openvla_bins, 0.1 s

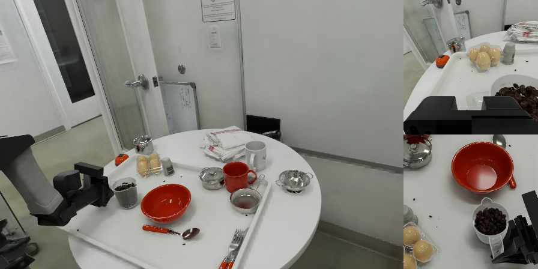R -331 216 907, 31 -17 94, 94 17 -29, 8. Camera 587, -13 -89 -44

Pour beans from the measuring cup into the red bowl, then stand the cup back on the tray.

128 105 115 134 119 145 0
